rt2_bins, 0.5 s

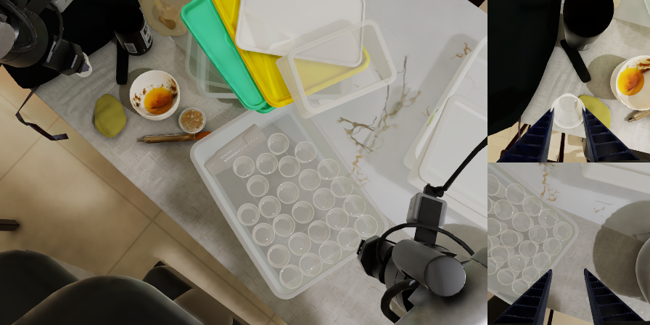R 317 -204 150, 25 7 -97, 26 -96 0, 46. L 302 454 113, 32 5 -95, 16 -99 1, 39. Camera 186 -15 821, 19 13 -97, 57 -82 0

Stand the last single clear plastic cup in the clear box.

0 128 128 128 128 128 128 140 158 32 123 110 126 102 162
